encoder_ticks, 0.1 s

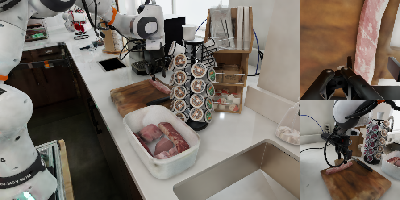R joints 41 35 -18 -91 11 125 103, 625 308 91, 2 0 -100, 99 11 2, 61. Camera 199 -550 512, 34 80 -50, 90 -43 -8
2516,2441,1846,1010,2171,3471,3225,61

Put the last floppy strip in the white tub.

2512,2463,1850,1037,2182,3454,3239,61
